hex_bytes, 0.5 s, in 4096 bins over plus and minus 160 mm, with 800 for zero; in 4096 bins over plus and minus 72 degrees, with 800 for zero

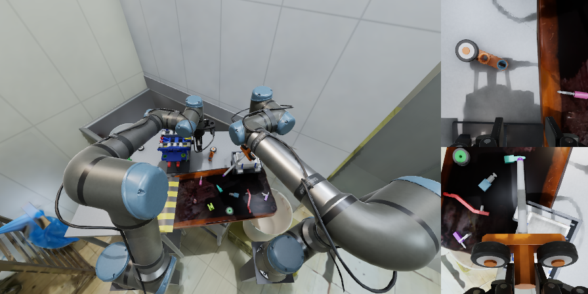R 167 671 548, 1 100 -1, -44 1 90, 23. L -102 776 633, 4 100 -3, 12 -3 -99, 46. Camera 951, 2 77 63, 100 -2 0

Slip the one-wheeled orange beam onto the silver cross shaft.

800800800800800800FFDAA0630AE483C7F226A7A2
